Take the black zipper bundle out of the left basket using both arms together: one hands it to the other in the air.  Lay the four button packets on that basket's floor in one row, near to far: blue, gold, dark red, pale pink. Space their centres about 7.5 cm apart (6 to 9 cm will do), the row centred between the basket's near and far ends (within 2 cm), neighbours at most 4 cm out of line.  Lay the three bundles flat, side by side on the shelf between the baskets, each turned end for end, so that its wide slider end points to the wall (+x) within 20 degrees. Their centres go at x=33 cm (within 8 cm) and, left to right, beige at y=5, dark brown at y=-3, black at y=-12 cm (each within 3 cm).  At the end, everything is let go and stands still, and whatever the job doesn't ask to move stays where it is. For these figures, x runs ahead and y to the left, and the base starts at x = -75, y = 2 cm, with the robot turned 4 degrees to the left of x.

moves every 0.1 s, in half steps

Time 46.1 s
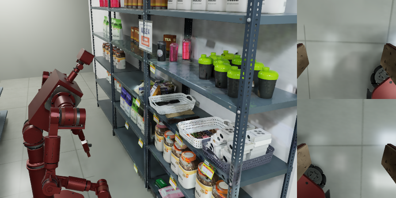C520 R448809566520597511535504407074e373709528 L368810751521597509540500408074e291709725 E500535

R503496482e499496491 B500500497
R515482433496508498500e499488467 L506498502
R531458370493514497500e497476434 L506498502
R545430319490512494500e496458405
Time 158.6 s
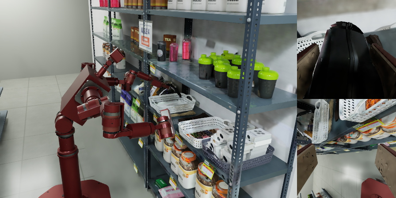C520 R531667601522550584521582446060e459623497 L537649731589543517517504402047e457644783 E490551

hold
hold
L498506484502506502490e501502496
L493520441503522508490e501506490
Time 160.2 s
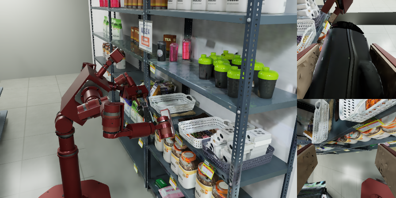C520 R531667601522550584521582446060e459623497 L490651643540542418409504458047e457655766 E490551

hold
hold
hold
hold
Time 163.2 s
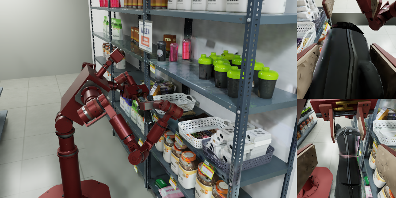C520 R496644627467530589594500535060e489685552 L492648640540542419410504457047e458651763 E490551

L508464467e514434482
L506466467502500498490e514428486
L510468471
L504482482
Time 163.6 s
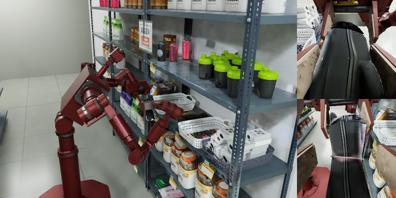C520 R496644627467530589594500534060e489685552 L493641634540543419410504457047e460640758 E490551

L499494494e502486500
Le501492506
hold
hold
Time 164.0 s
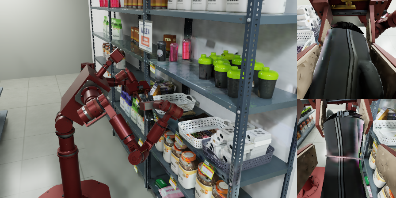C520 R496644627467530589594500534060e489685552 L493641633540542419409504458047e460639758 E490551

hold
R500500500500500500460
R500500500500500500460
R500500500500500500461
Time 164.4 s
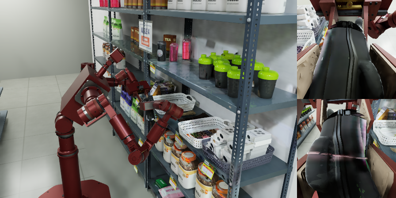C520 R496644627467530589594500535040e489685552 L493641633540542419410504457047e460639758 E490551

R500500500500500500461
R500500500500500500461
hold
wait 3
L500500500500500500519
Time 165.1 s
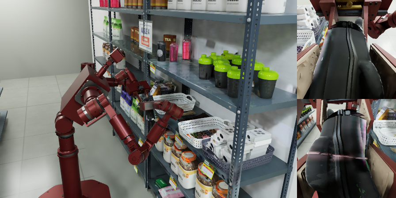C520 R496644627467530589594500535040e489685552 L493641633540542419410504458051e460639758 E490551

L500500502500500500519
L500500500500500500510
hold
hold
